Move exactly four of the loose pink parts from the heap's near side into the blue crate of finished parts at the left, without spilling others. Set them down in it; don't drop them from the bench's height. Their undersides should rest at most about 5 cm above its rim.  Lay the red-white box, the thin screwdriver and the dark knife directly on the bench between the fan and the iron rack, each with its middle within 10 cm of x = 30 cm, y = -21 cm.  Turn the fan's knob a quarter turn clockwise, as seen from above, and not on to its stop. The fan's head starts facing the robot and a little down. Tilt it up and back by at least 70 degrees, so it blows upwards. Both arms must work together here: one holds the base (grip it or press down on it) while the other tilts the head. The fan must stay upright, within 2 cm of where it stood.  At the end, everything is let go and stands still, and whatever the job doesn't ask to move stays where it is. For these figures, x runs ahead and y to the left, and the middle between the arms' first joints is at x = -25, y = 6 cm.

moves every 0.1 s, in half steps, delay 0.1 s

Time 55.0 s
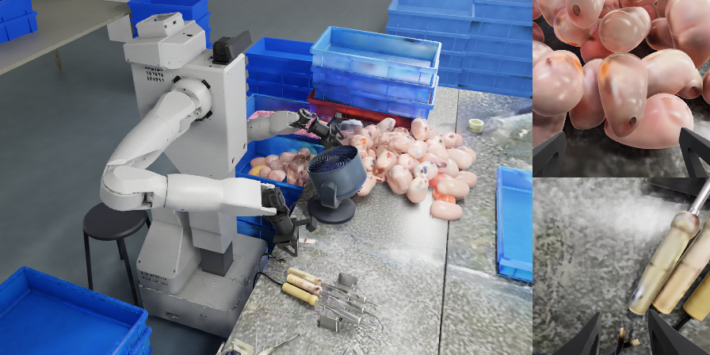C534 R525769536539592493483500401037e401696520 L585762698585553494490504401089e464787757

R486492450
R481492437496498501500
R483490434498492501500
R488492453498494501500
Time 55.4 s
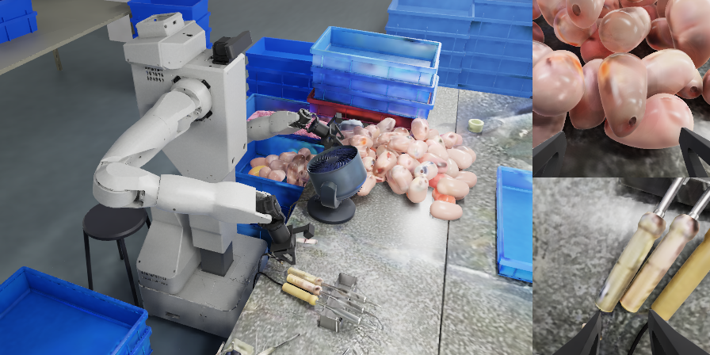C534 R523768527540592496489501401037e396694521 L585762698585553494490504401089e464787757

R483494440496496501500
R481494437498488501500
R478494427498484501500
R473494414494486502500
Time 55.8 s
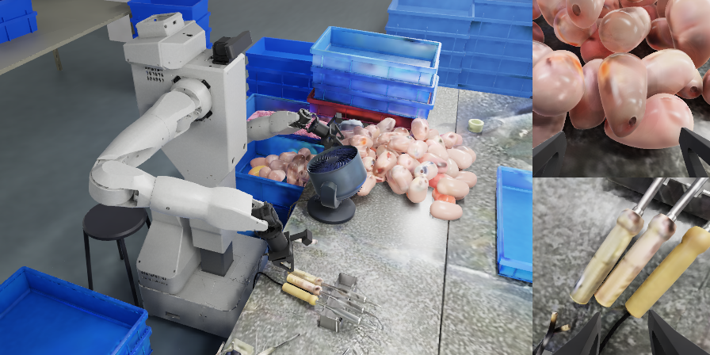C534 R520768518540592500498501400037e394693521 L585762698585553494490504401089e464787757

R471496419496484501500
R476498426498482501500
R476498426499482503500
R475502424497480503500
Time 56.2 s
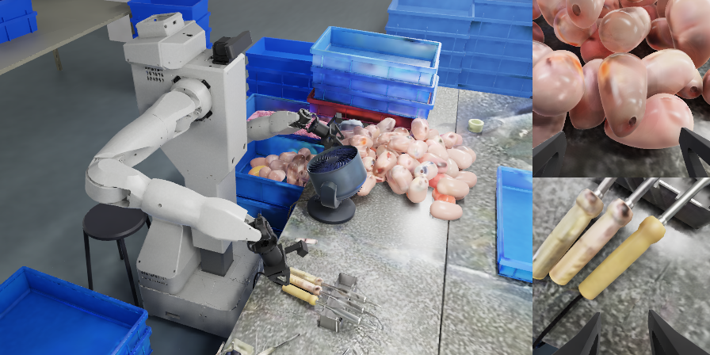C534 R516767503539592504512500401037e391692522 L585762698585553494490504401089e464787757

R476502426497480503500
R476502426497480503500
R477502430499480503500
R479502431499480503500
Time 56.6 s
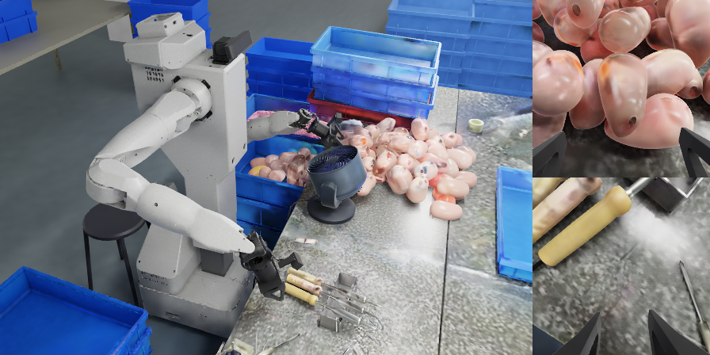C534 R510767489536593509527499404037e392692521 L585762698585553494490504401089e464787757

R479502429499480503500
R479502431498480501500
R479502431498480501496
R479502431499480503500
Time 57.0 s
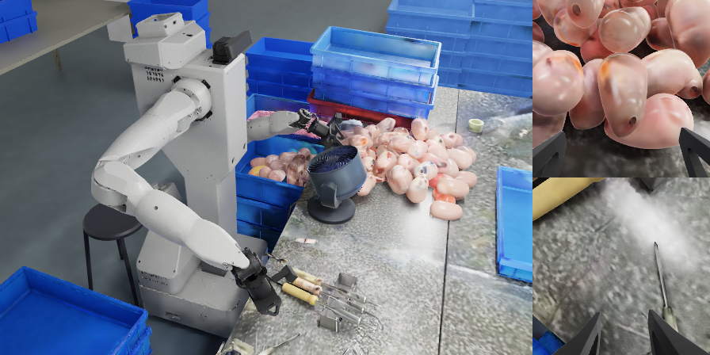C534 R506767477533593514540499408037e396693521 L585762698585553494490504401089e464787757

R481502430499480503500
R485504433498480501500
R494502460498488501500
R500514470498492501500
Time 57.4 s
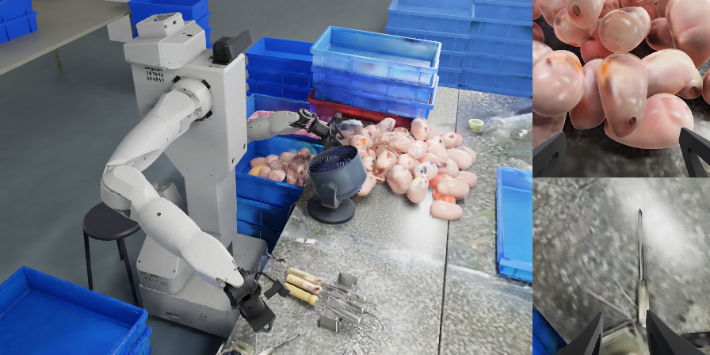C534 R500769462529594518554500416034e402696519 L585762698585553494490504401089e464787757

R501526478500490500500
R502532476500492500500
R503532490e519524500
R502530499e509522501
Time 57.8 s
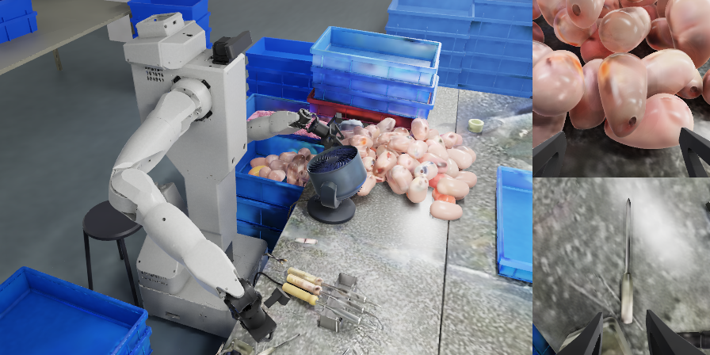C534 R501772458528594519558499419034e407698519 L585762698585553494490504401089e464787757

R499532504
R496540508
R498534505
R503518503
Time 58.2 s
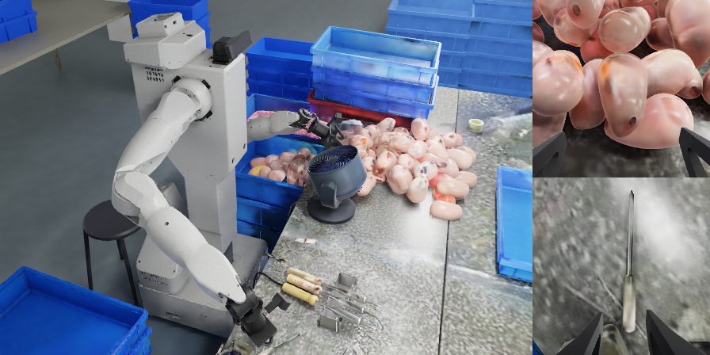C534 R501777459527594520559500419034e409701519 L585762698585553494490504401089e464787757

R504512499
R504512499
R502510499
R503504501
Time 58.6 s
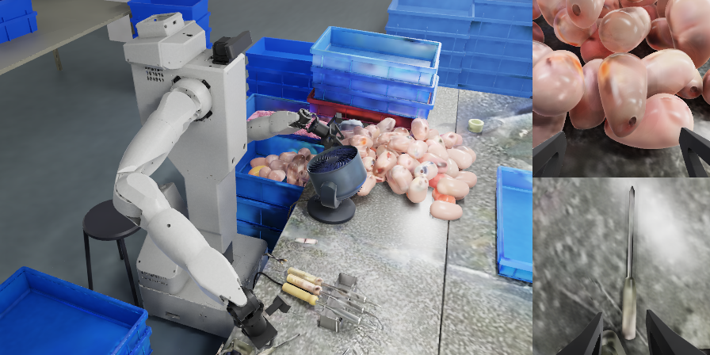C534 R502779459527594520559500419034e409701519 L585762698585553494490504401089e464787757

hold
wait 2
R504506499
R506512500
R507512502
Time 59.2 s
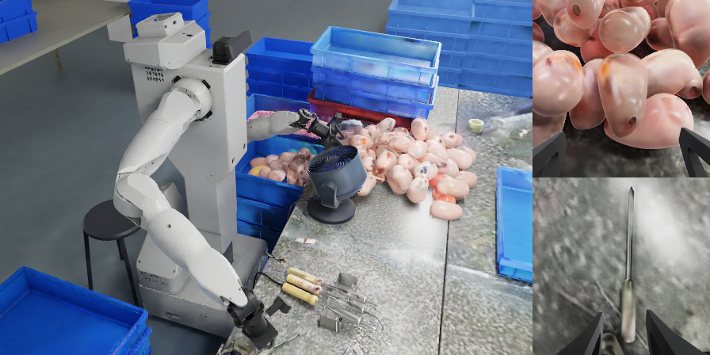C534 R502780458527594520559500419034e410702519 L585762698585553494490504401089e464787757

R507514502500502500500
R506514500
R502514499
R503516501
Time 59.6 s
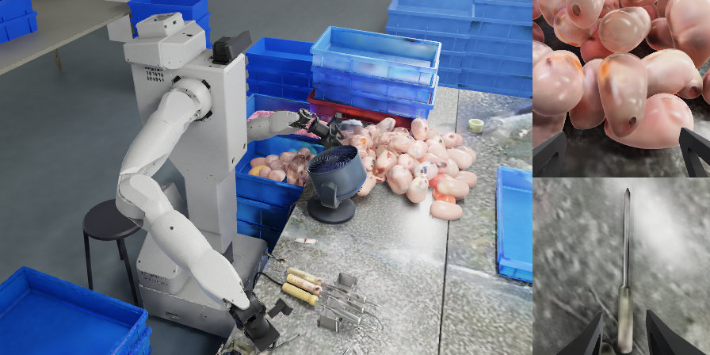C534 R503782459528594519558499419034e411703519 L585762698585553494490504401089e464787757

R503516501
R502514499
R503514501
R500514500
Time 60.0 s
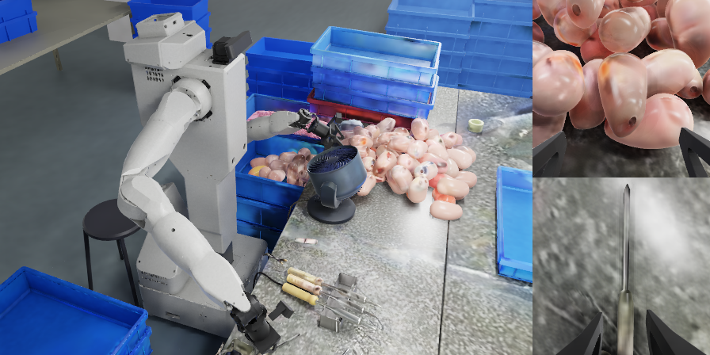C534 R504785459528594519558500419034e412704519 L585762698585553494490504401089e464787757

R500512500
R500514500
R500516500
R500514500
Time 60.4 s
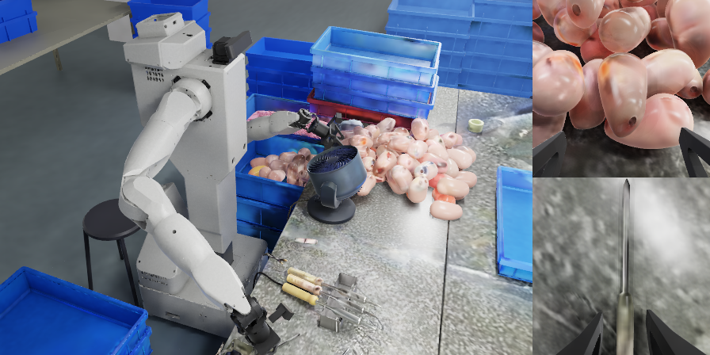C534 R504787458528594519558499419034e413704519 L585762698585553494490504401089e464787757

R500516500
R500516500
R500514500
R498514501
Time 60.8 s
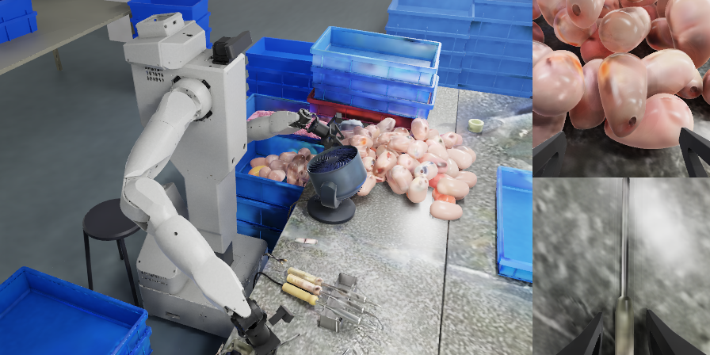C534 R504789458528594519558499418034e414705519 L585762698585553494490504401089e464787757

R498520501
R500500500
R500500500500500500500
hold
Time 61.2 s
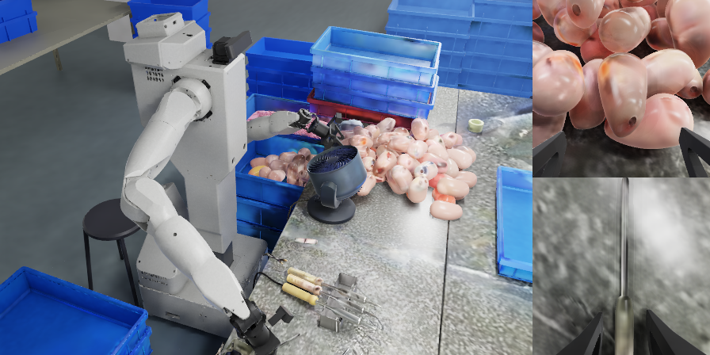C534 R504789458529594520558500418034e414705519 L585762698585553494490504401089e464787757

hold
R500502500500500500472
R500504500500500500472
R500502500500500500485
R500502500500500500494
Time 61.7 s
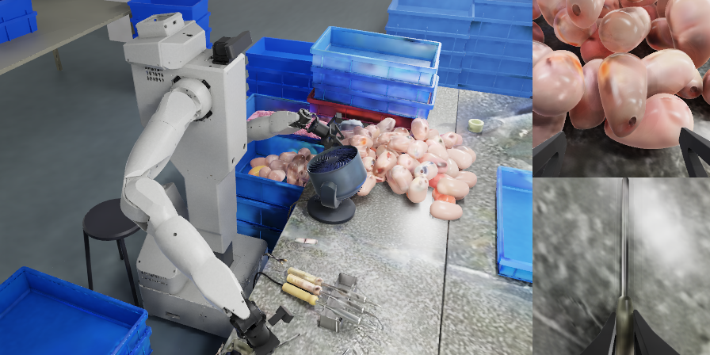C534 R504789458529594520558500418013e414705519 L585762698585553494490504401089e464787757

R500502500500500500494
R500502500500500500494
R500468500
R501434502
R497408499
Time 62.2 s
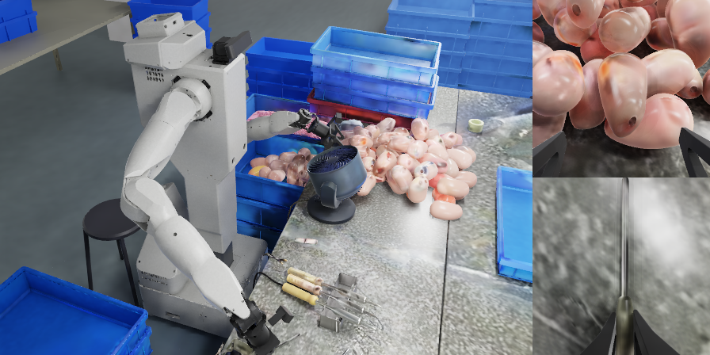C534 R504788459528594520558501419013e413705519 L585762698585553494490504401089e464787757

R502390489
R500426489
R497468492
R497492499
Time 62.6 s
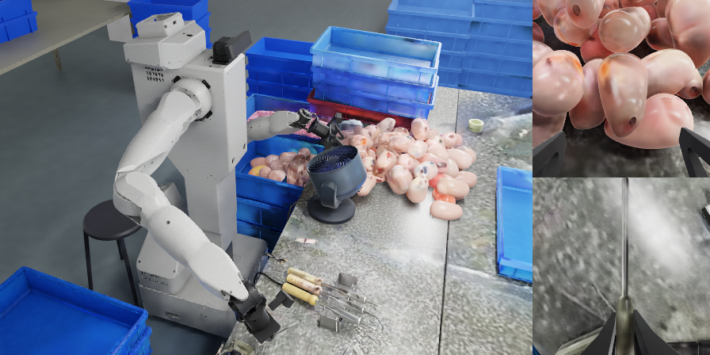C534 R504773458530594519558499418013e410700519 L585762698585553494490504401089e464787757

hold
R501496502
R501494502
R500496500
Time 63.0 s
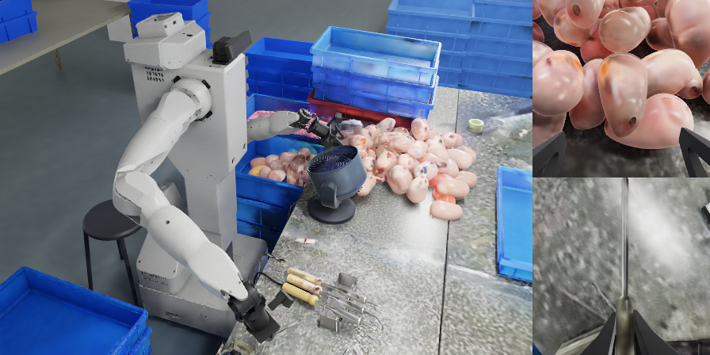C534 R504773458529594520558499418013e409700519 L585762698585553494490504401089e464787757

hold
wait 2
R509496526500504500490
R520492555500508500490
R526490572500508500490
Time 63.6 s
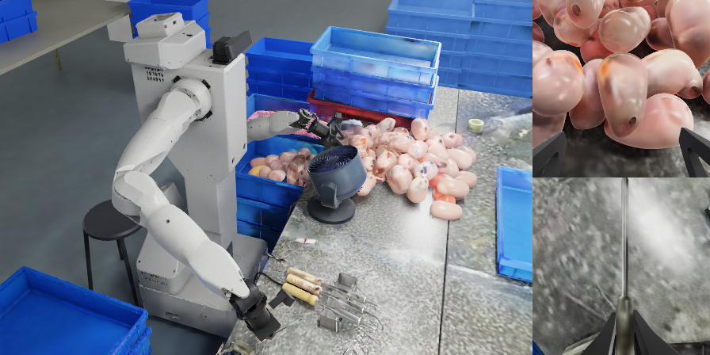C534 R504773459529594519556500417013e409700519 L585762698585553494490504401089e464787757

R521492569500508500490
R519494565500508500490
R520492567500508500490
R522492568500510500490
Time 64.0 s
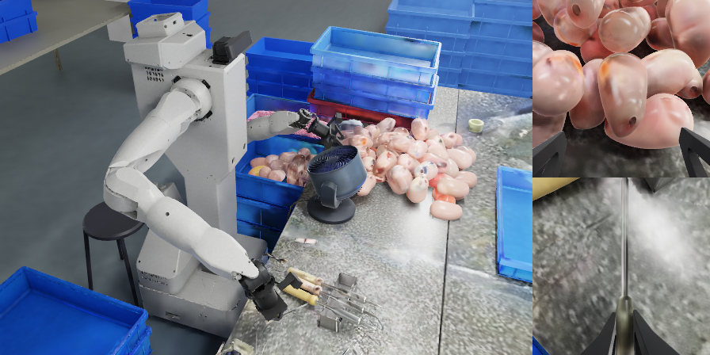C534 R510771475530594517551500414013e403697519 L585762698585553494490504401089e464787757

R525490570500508500490
R524490568500508500490
R524490568500508500490
R525490570500508500490
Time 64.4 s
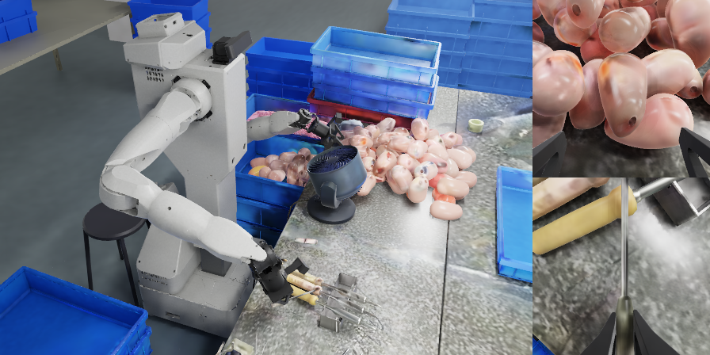C534 R515770488530594515545500411013e401696520 L585762698585553494490504401089e464787757

R524492568499508498490
R527492569499508498490
R526494567500508500490
R529496568500508500490
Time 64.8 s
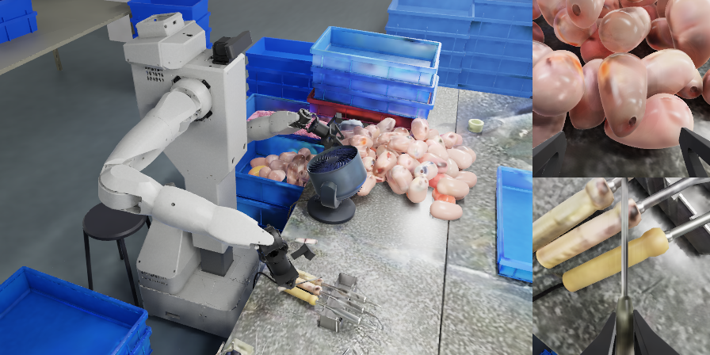C534 R520769501531594513539499408013e400696520 L585762698585553494490504401089e464787757

R531496570500508500490
R535500574502506499490
R536502572502506499490
R536504570500506500490
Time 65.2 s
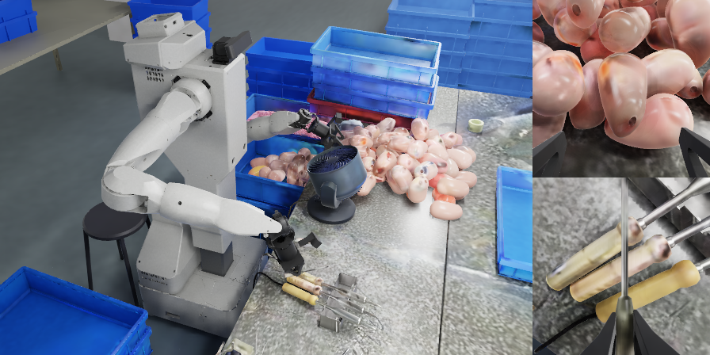C534 R526768514532594510533499406013e403697519 L585762698585553494490504401089e464787757

R536506570500506500490
R536506572502506499490
R538502571502506499490
R551490571499510496490
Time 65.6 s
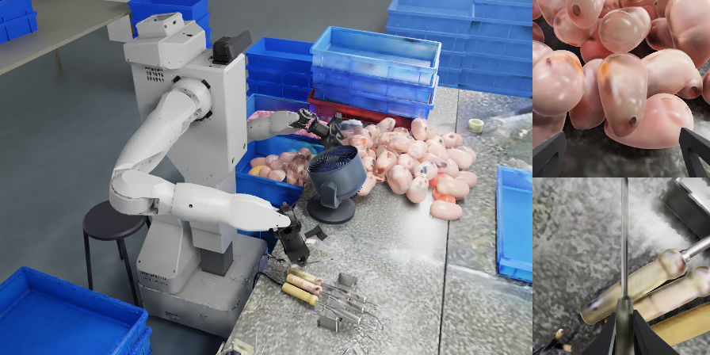C534 R530772527530595511530501405013e408699519 L585762698585553494490504401089e464787757

R564484583498512494490e568456488
R571488602497514497490e583458489
R575494622497514499490e598464490
R580496635497516499490e607472491
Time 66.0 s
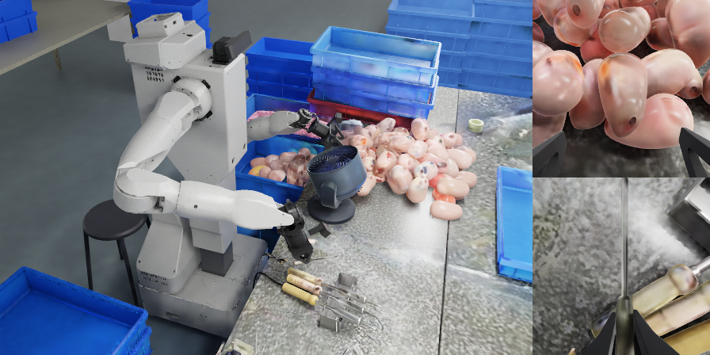C534 R534772531532594509526501403013e412697518 L585762698585553494490504401089e464787757

R582494639497516499490e613484496
R576502634498512501490e610500499
R564516624498508501490e599518505
R542538587e570532507
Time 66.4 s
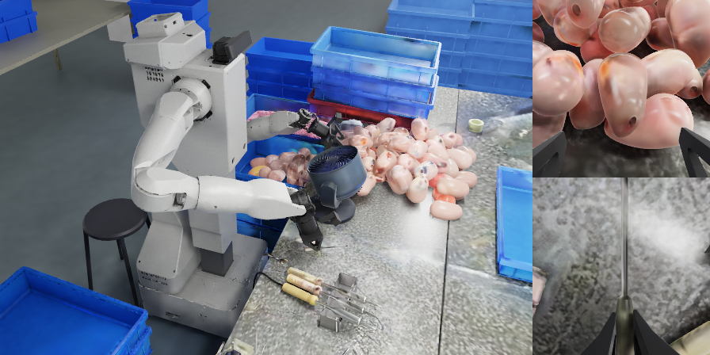C534 R545773548534594505517499401013e424697517 L585762698585553494490504401089e464787757

R512560551
R492562520
R497534499
R504520501e504524505
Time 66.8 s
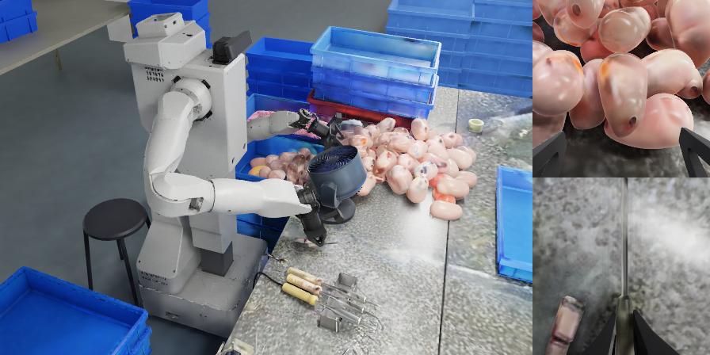C534 R547782559532595506518501402013e433701518 L585762698585553494490504401089e464787757

R511516502e504526505
R503528503
R489542504
R495524504
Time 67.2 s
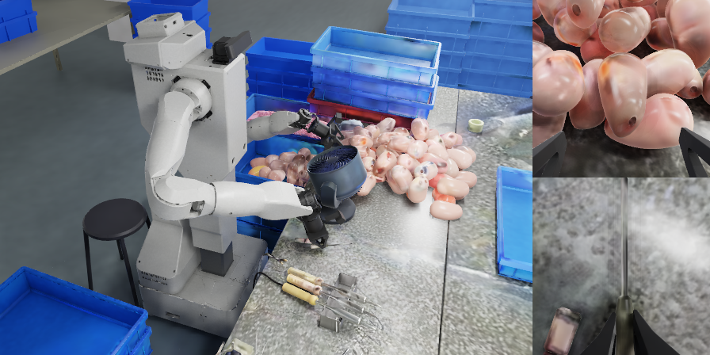C534 R549784559533594506518500402013e434704519 L585762698585553494490504401089e464787757

R504512501
R508508499
R506510498
R504510499
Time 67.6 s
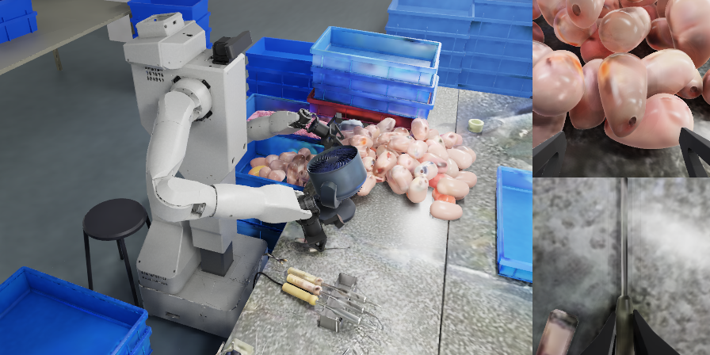C534 R549787560533594506517500402013e434706519 L585762698585553494490504401089e464787757

R502510499
R500508500500500500518
R500504500500500500518
R500504500500500500515
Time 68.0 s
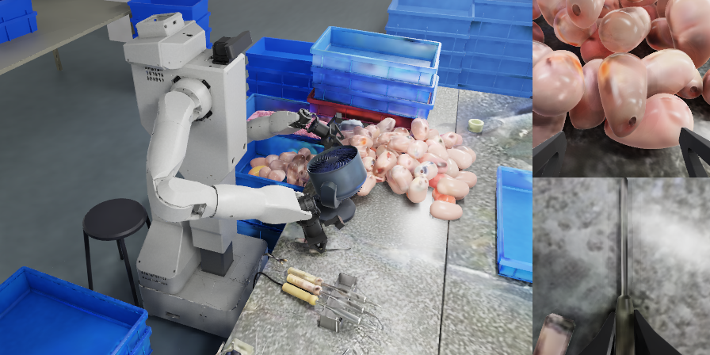C534 R549788559533594505517499402021e435706519 L585762698585553494490504401089e464787757

R502502499
hold
hold
hold
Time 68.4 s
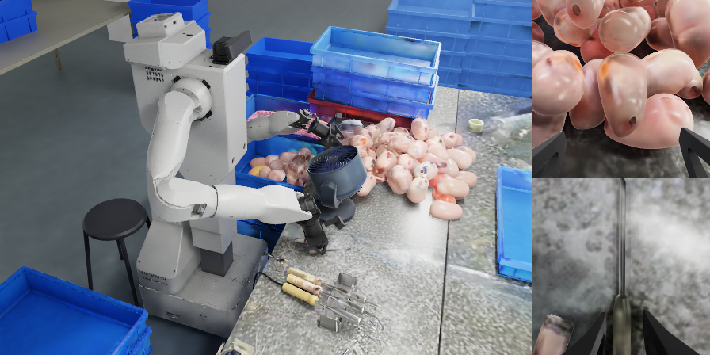C534 R549788559533594505517499402028e435706519 L585762698585553494490504401089e464787757

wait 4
R499462496
R498424494
R484410472499508498500
R482408451497514492500
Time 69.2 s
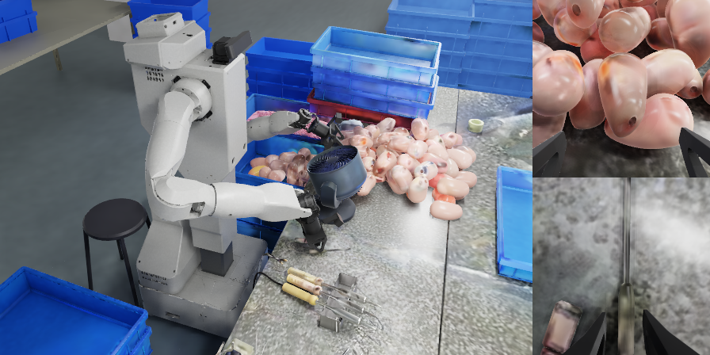C534 R548783559532595506517500401028e432704519 L585762698585553494490504401089e464787757

R460446436498518494500
R450472433499520496500
R460490453500514500500
R462490454499514498500
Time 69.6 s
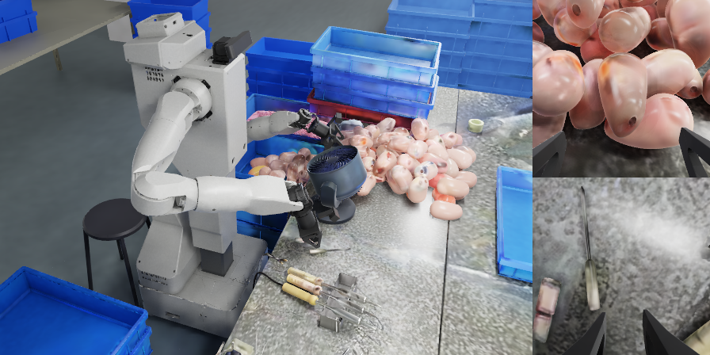C534 R542772548536593501506499400028e421699518 L585762698585553494490504401089e464787757

R459488451501516496500
R464488460501514496500
R460488447499516498500
R461488444499516498500
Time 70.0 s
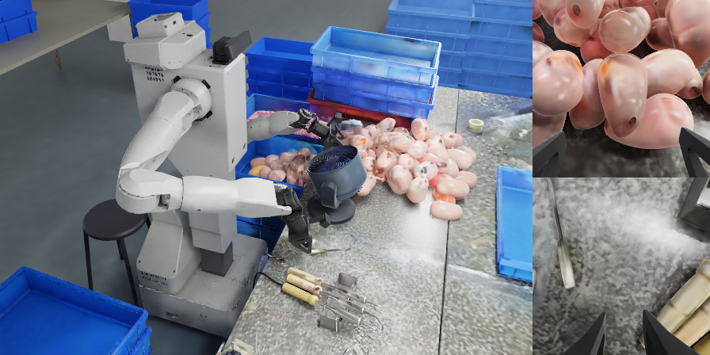C534 R536770541538592498498499400028e412698518 L585762698585553494490504401089e464787757

R472488457499512498500
R468488448499516496500
R468486441501518496500
R476488456499512496500
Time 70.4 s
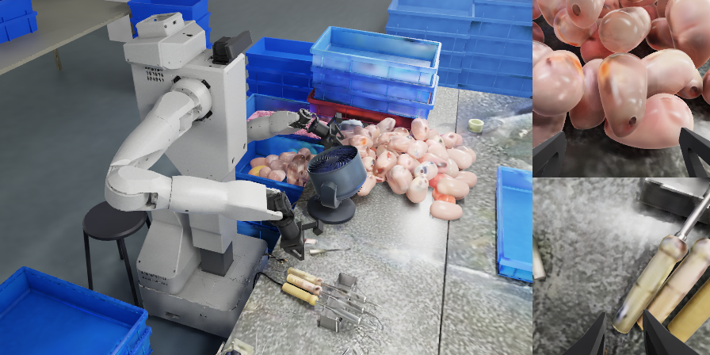C534 R529769531539592494488499401028e404696519 L585762698585553494490504401089e464787757

R473490448499514496500
R473490442499516496500
R479492454499512498500
R476494445499514498500
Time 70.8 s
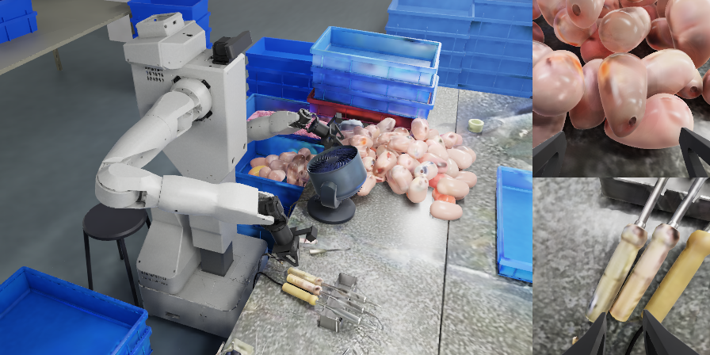C534 R524768522540591490479499402028e398694520 L585762698585553494490504401089e464787757

R477494436499516498500
R484494455499510498500
R484494448499512498505
R485496440499514498505
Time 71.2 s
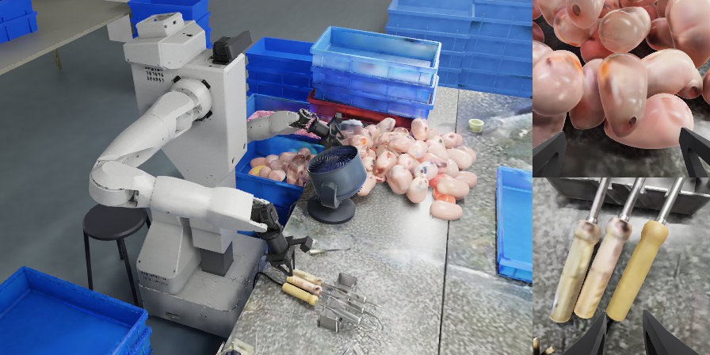C534 R521767513540591486471498404028e394693521 L585762698585553494490504401089e464787757

R484496427499516498505
R482496419499518498500
R481496422499516496500
R484496425499516496500
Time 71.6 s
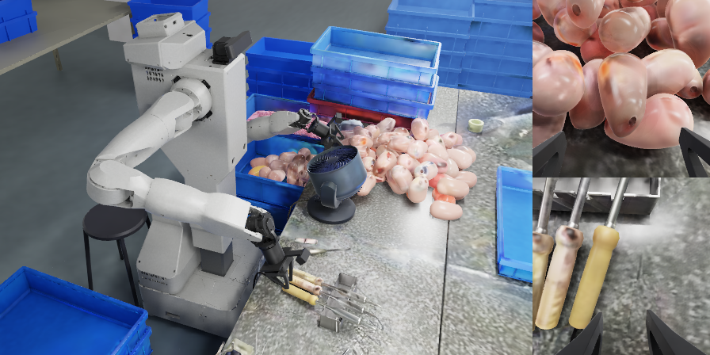C534 R518768499539590482462498408034e392693522 L585762698585553494490504401089e464787757

R484498425499516498500
R483498423499516498500
R484498425499516498505
R484498427499516498505
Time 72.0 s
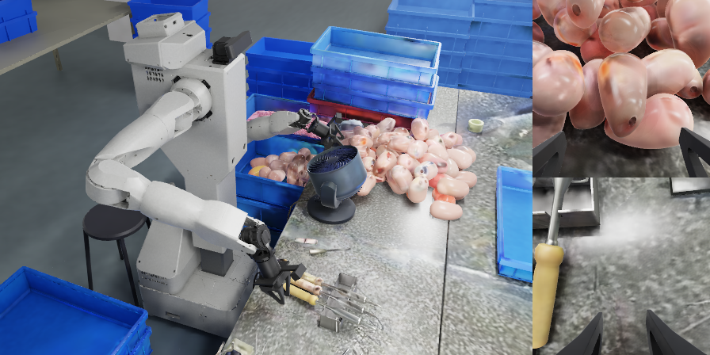C534 R515768486539589477453498412034e391693522 L585762698585553494490504401089e464787757

R484500427499516498505
R487500428499516498500
R487498428499516498500
R488498430499516496500
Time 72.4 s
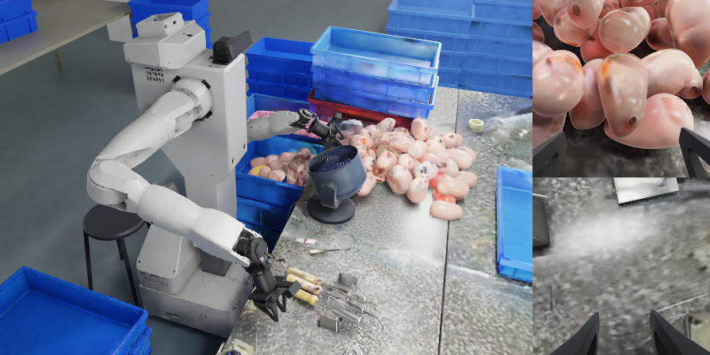C534 R511768470536589472443497418039e393693521 L585762698585553494490504401089e464787757

R487498428499516496500
R487500428499516498500
R487500428499516498505
R488500430501514497505
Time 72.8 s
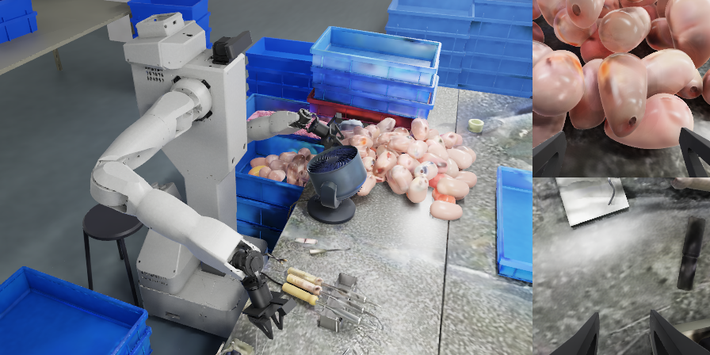C534 R508768455534588466434497425040e395694521 L585762698585553494490504401089e464787757

R488500430501514497505
R484500427499516498500
R488504430499516498500
R490508431499514498500
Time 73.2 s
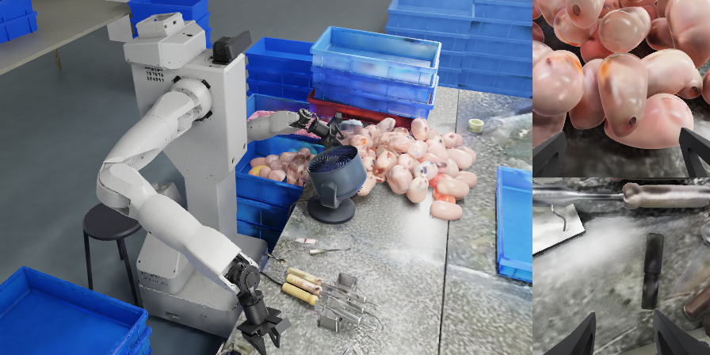C534 R504768441532587463426498432045e400695520 L585762698585553494490504401089e464787757

R496506459499508498500e521520499
R501520472500506500500e521526499
R502536476e525530499
R495552468501506502500e532532499
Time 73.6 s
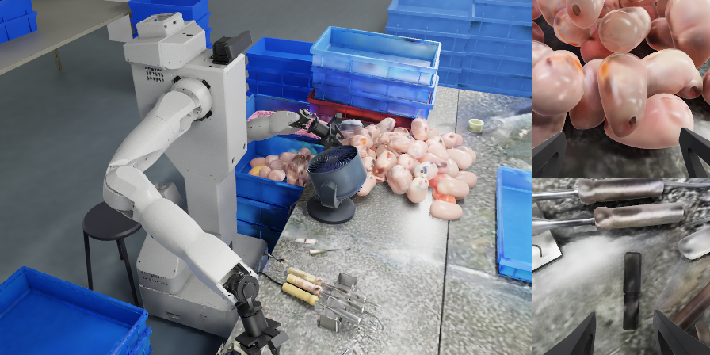C534 R504767433532586460423499436045e404697519 L585762698585553494490504401089e464787757

R492550473501506504500e527528499
R493552481e525524499
R497544492
R503528497
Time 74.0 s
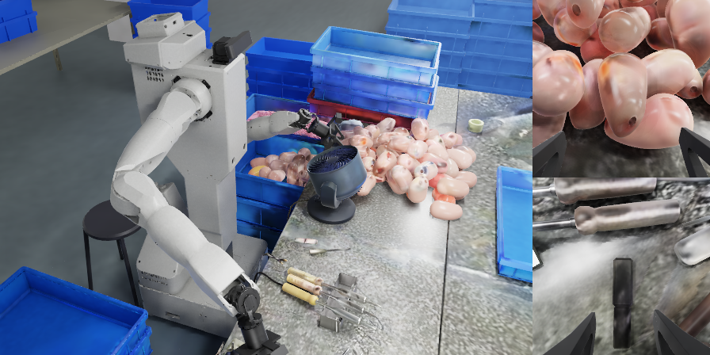C534 R503775429529587460421498439045e408700519 L585762698585553494490504401089e464787757

R509514495
R506510494
R505510496
R506512498
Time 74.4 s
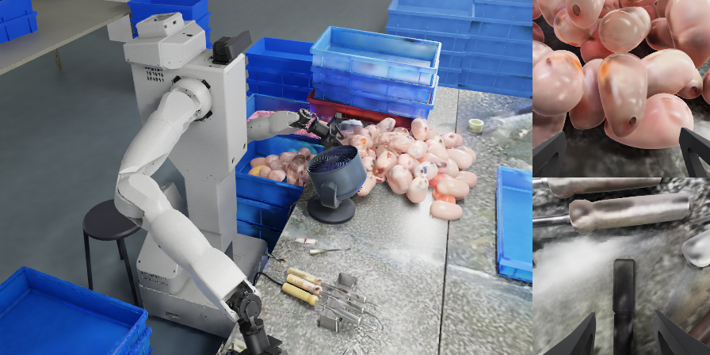C534 R505778428530587460421499438045e410702519 L585762698585553494490504401089e464787757

R503514497
R501510497
R502504499
hold
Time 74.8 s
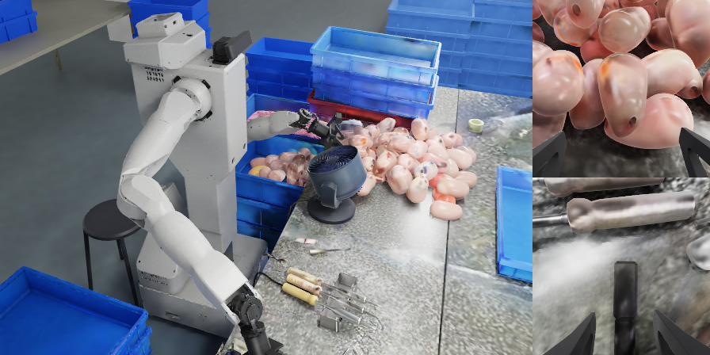C534 R505780427530587460421499438045e412703519 L585762698585553494490504401089e464787757

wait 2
R501504497
R502510495
R502510495
R503514497500502500500
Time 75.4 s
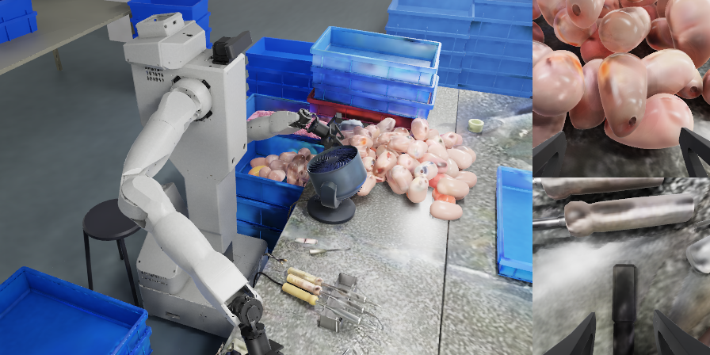C534 R505781427530586460421499439045e413703519 L585762698585553494490504401089e464787757

R503514497
R501512497
R500514500
R500514500
